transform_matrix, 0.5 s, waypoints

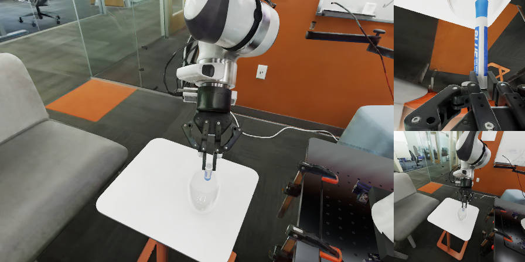R 413 61 222, -21 59 -78, -94 -34 0, 18. Camera 310 410 589, 29 -74 -61, -92 -40 5
matrix: 0.266 -0.941 -0.209 0.413 -0.736 -0.338 0.587 0.061 -0.623 -0.002 -0.782 0.222; gripper: 0.018

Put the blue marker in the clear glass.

matrix: 0.202 -0.938 -0.282 0.429 -0.559 -0.347 0.753 0.027 -0.804 0.006 -0.595 0.151; gripper: 0.000
